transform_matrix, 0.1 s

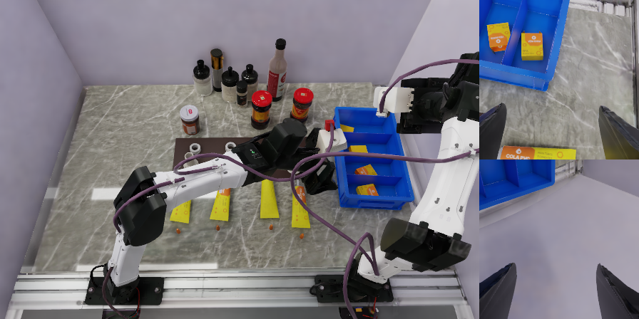R 329 -411 365, 67 14 -73, 74 -2 68, 61. L 235 -230 227, 8 -93 -35, -99 -12 11, 74. Camera -181 1 957, 53 -1 -85, -1 -100 0
right matrix: -0.078 0.737 0.671 0.329 0.989 -0.025 0.142 -0.411 0.122 0.676 -0.727 0.365; gripper: 0.061
left matrix: 0.140 -0.987 0.076 0.235 -0.338 -0.120 -0.934 -0.230 0.931 0.105 -0.350 0.227; gripper: 0.074

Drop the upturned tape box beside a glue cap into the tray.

right matrix: -0.078 0.737 0.672 0.329 0.990 -0.024 0.141 -0.412 0.121 0.676 -0.727 0.365; gripper: 0.062
left matrix: 0.140 -0.987 0.076 0.235 -0.342 -0.120 -0.932 -0.231 0.929 0.104 -0.354 0.225; gripper: 0.075
